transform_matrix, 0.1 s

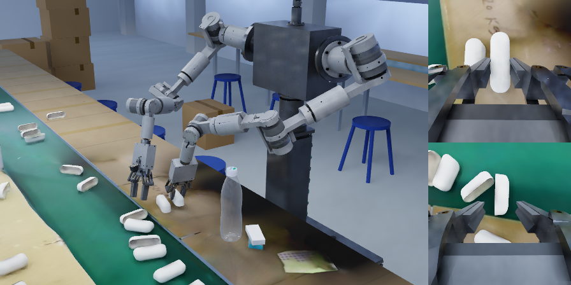R 588 -134 67, 31 23 -92, 16 -97 -18, 56. L 438 -100 46, -8 -47 -88, -98 20 -1, 30. Camera 1328 1478 926, -53 -78 -34, -83 56 0
right matrix: 0.938 0.160 0.306 0.588 0.092 -0.970 0.226 -0.134 0.333 -0.184 -0.925 0.067; gripper: 0.056
left matrix: -0.179 -0.981 -0.082 0.438 -0.861 0.196 -0.469 -0.100 0.476 -0.013 -0.879 0.046; gripper: 0.030

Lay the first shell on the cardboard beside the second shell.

right matrix: 0.943 0.133 0.304 0.594 0.084 -0.982 0.167 -0.129 0.321 -0.132 -0.938 0.059
left matrix: -0.178 -0.981 -0.083 0.436 -0.861 0.196 -0.469 -0.103 0.477 -0.012 -0.879 0.047; gripper: 0.025
